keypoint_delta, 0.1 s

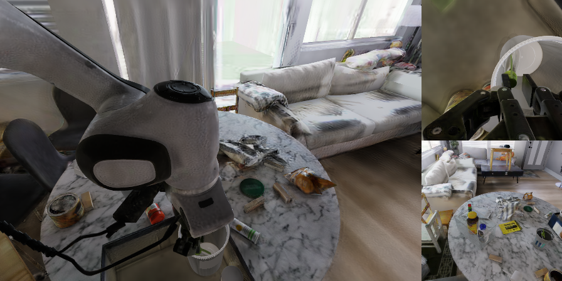R -29 435 236, 0 100 0, 35 0 94, 21. Camera 576, 0 58 82, 100 0 0

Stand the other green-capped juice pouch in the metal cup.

R502509504500501499500501499
